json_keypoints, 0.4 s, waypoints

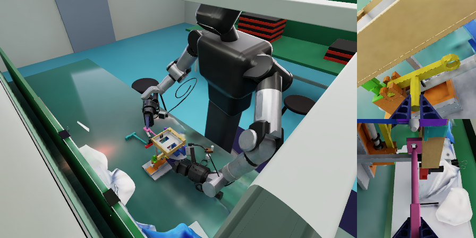R 393 -140 125, 39 92 -1, 0 1 100, 10. L 378 69 74, 32 -93 -18, -81 -17 -56, 11. Camera 644 618 871, -39 -65 -65, -86 51 0
{"right": {"points": [345.9, -250.0, 125.7, 393.0, -139.7, 110.1, 392.9, -139.5, 139.8]}, "left": {"points": [339.4, 181.1, 95.3, 365.3, 66.8, 65.2, 390.4, 72.1, 82.7]}}

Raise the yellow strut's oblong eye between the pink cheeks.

{"right": {"points": [346.6, -250.6, 126.3, 393.5, -140.3, 115.4, 393.5, -140.1, 135.4]}, "left": {"points": [350.5, 183.0, 110.5, 371.2, 68.0, 81.4, 389.8, 71.5, 87.7]}}
